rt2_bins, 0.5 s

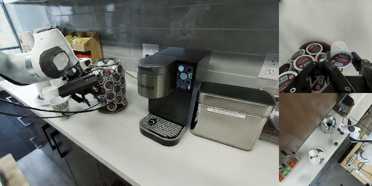R 482 -20 116, 32 -2 -95, -76 58 -28, 47. Camera 171 -542 462, 70 54 -47, 60 -80 -3

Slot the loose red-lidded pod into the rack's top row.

0 119 134 146 81 122 187 170
